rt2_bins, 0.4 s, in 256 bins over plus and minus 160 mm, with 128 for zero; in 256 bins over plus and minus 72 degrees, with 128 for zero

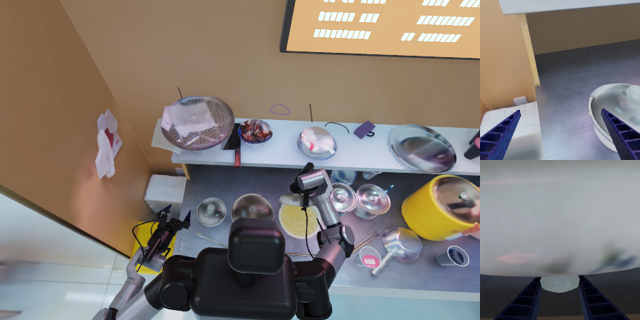R 503 -285 117, 17 1 -99, -1 100 0, 43. L 343 329 176, 94 -23 -27, -25 -97 -1, 103. Camera -96 19 1336, 54 2 -84, 5 -100 1

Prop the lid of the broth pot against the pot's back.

0 128 128 128 128 128 128 96 128 128 128 128 128 128 0
